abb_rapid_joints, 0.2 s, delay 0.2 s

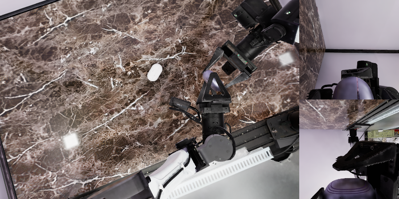R joints 28 93 64 -52 -70 101, 211 -134 195, -32 89 -33, -94 -33 3, 65. L joints -84 131 79 63 -63 -84, 212 -121 194, 94 -35 6, -4 8 100, 79. Camera 126 91 766, 17 -7 -98, -37 -93 0
T_ROB_R: MoveAbsJ [27.6,92.8,63.9,-52.1,-69.9,100.9], vmax, fine, tool0;
T_ROB_R: g_MoveTo 64.6;
T_ROB_L: MoveAbsJ [-83.7,131.5,79.3,62.6,-62.7,-83.6], vmax, fine, tool0;
T_ROB_L: g_MoveTo 79.1;

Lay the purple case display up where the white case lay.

T_ROB_R: MoveAbsJ [27.6,92.8,63.9,-52.1,-69.6,101.0], vmax, fine, tool0;
T_ROB_R: g_MoveTo 60.1;
T_ROB_L: MoveAbsJ [-84.2,131.2,79.4,62.5,-62.7,-83.0], vmax, fine, tool0;
T_ROB_L: g_MoveTo 78.5;
